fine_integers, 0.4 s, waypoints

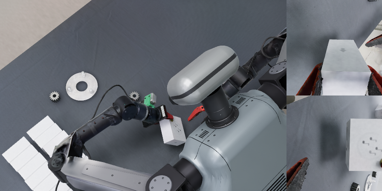R 156 -92 97, 6 79 -60, 33 56 76, 91. L 234 3 111, -33 -55 -77, -39 -66 64, 46. Camera -81 399 1390, 32 -28 -90, -66 -75 0
15585,-9213,9676,-4962,-26880,-13485,9128,23405,279,11082,23702,-6511,-2467,4613

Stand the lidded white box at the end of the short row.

15592,-9432,10069,-4826,-26837,-13593,9160,23491,507,11683,23553,-6617,-2473,0
